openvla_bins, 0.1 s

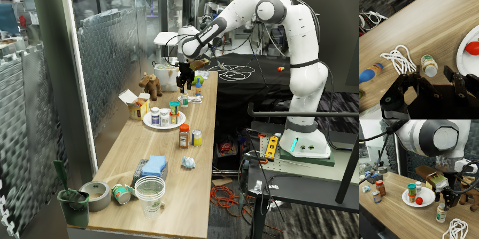R 33 -161 1696, 1 89 46, -60 38 -71, 55. Camera 769, 0 -88 -48

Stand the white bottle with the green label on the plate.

128 128 128 128 128 128 172
